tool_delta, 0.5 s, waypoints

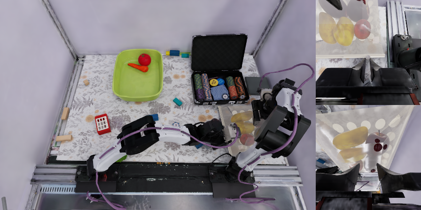R 477 860 407, 1 99 13, 100 -1 -1, 59. L 308 906 317, 87 50 1, 4 -5 -100, 15. Camera 950, -2 86 51, 100 2 0

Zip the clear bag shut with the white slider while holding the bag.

R517500519502506501501 L501530501500501499485
